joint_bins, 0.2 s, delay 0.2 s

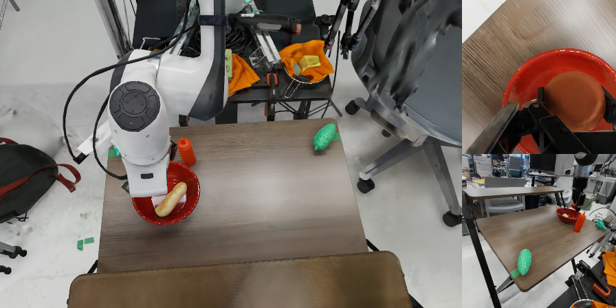R joints -6 37 -6 -104 -6 137 -60, 610 -157 88, -9 -12 -99, -80 60 0, 57. Camera 915 12 816, -45 1 -89, 1 100 1

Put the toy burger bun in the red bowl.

128 135 128 130 128 133 128 49
